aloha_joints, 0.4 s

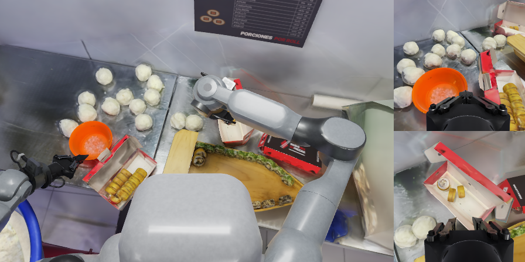R joints 25 57 -64 91 159 8 87, 541 -135 163, 23 -18 -96, -58 -81 1, 35. L joints 144 -12 -86 -112 -59 13 21, 409 345 146, 61 -46 -64, -60 -80 0, 0. Camera -22 -46 1253, 43 1 -90, 0 -100 -1
[2.512, -0.211, -1.503, -1.954, -1.026, 0.228, 0.372, 0.00, 0.441, 0.991, -1.119, 1.594, 2.784, 0.136, 1.523, 0.39]

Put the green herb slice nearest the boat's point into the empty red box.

[2.512, -0.211, -1.503, -1.954, -1.026, 0.228, 0.372, 0.00, 0.475, 0.930, -1.154, 1.692, 2.823, 0.076, 1.499, 0.40]
